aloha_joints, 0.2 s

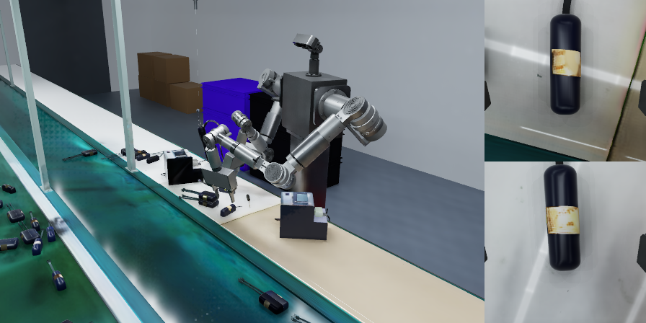R joints 121 -105 -115 -102 -23 132 65, 337 -170 80, 18 -25 -95, -80 -61 0, 79. L joints -134 -101 149 -73 -52 103 80, 432 43 84, -27 -16 -95, -54 84 0, 80. Camera 946 1677 876, -32 -88 -34, -94 34 0
[-2.346, -1.768, 2.599, -1.276, -0.903, 1.792, 1.399, 1.00, 2.108, -1.838, -2.010, -1.788, -0.406, 2.298, 1.143, 0.99]

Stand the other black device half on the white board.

done
